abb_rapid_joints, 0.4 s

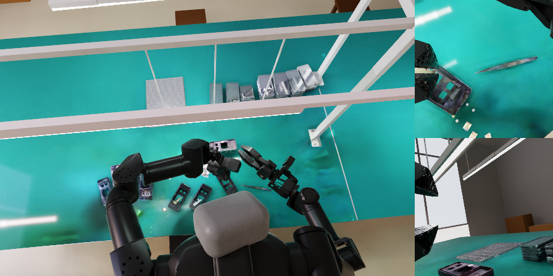R joints 11 -33 8 -95 -122 36 18, 443 -132 176, 72 69 9, -7 20 -98, 39. L joints -71 23 -99 -92 20 32 -51, 358 -69 41, -21 -38 -90, -87 49 0, 4. Camera 59 43 1290, 38 -2 -93, -9 -100 -1
T_ROB_R: MoveAbsJ [10.9,-33.0,8.1,-95.0,-122.0,36.2,18.1], vmax, fine, tool0;
T_ROB_R: g_MoveTo 39.3;
T_ROB_L: MoveAbsJ [-70.6,22.7,-98.7,-92.1,19.9,31.5,-50.6], vmax, fine, tool0;
T_ROB_L: g_MoveTo 4.4;

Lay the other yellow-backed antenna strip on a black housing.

T_ROB_R: g_MoveTo 39.8;
T_ROB_L: MoveAbsJ [-69.8,22.0,-99.4,-89.7,19.2,29.4,-50.4], vmax, fine, tool0;
T_ROB_L: g_MoveTo 2.0;
